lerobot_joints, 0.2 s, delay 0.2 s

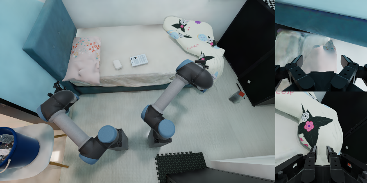R joints -229 -30 88 -208 -93 -33, 641 -755 163, 52 -69 -50, -49 -72 49, 22. L joints -135 -12 74 -222 -130 -92, 593 757 97, 96 6 -26, 24 27 93, 85. Camera -149 -3 1231, 46 -3 -89, -8 -100 -1
{"right_j1.pos": -228.8, "right_j2.pos": -29.9, "right_j3.pos": 87.9, "right_j4.pos": -208.2, "right_j5.pos": -93.5, "right_j6.pos": -32.6, "right_grip.pos": 26, "left_j1.pos": -135.1, "left_j2.pos": -12.3, "left_j3.pos": 74.1, "left_j4.pos": -221.9, "left_j5.pos": -130.0, "left_j6.pos": -92.1, "left_grip.pos": 100}

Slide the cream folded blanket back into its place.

{"right_j1.pos": -229.8, "right_j2.pos": -30.3, "right_j3.pos": 83.8, "right_j4.pos": -202.1, "right_j5.pos": -91.3, "right_j6.pos": -27.4, "right_grip.pos": 19, "left_j1.pos": -135.1, "left_j2.pos": -12.3, "left_j3.pos": 74.1, "left_j4.pos": -221.9, "left_j5.pos": -130.0, "left_j6.pos": -92.1, "left_grip.pos": 100}
